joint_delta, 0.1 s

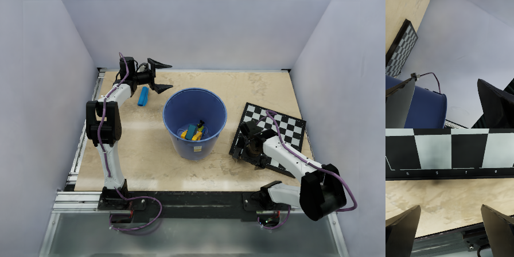R joints 23 70 39 -52 7 45, 161 -231 49, 14 -7 -99, -38 -93 1, 86. L joints -2 124 93 5 60 -93, 517 117 213, 41 -88 -23, 48 0 88, 86. Camera -157 16 958, 48 -1 -88, 0 -100 1

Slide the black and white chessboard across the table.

R485532485561495477501
